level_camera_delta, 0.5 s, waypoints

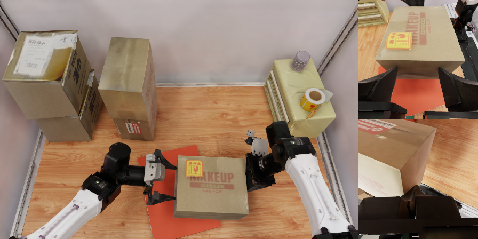R 198 859 244, -48 88 0, 88 47 9, 0. L -23 832 253, 97 23 -1, -2 4 -100, 87. Camera 1027, -1 87 49, 100 1 0

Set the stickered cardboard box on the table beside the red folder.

R561493490507496506500 L592490505502495484501
